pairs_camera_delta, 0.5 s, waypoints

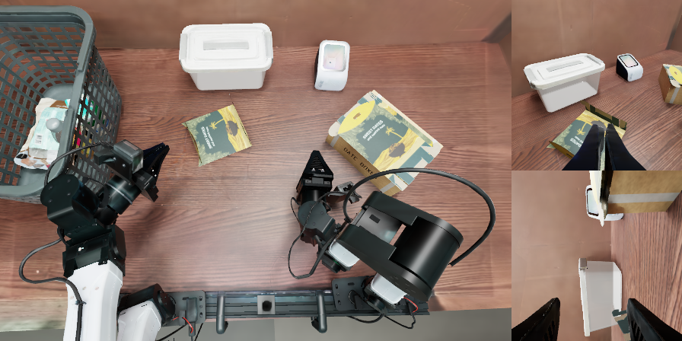R 141 -25 733, 7 -90 44, -5 44 90, 49. L -185 -40 592, 54 -73 41, 84 51 -20, 0. Camera 792, 0 -33 -94

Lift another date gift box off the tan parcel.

R: position x=+107 y=+15 z=+5 rotation rx=+2.1 ry=+13.4 rz=+27.5 grip=+3 | L: position x=+0 y=+0 z=+0 rotation rx=-0.1 ry=+0.0 rz=-0.1
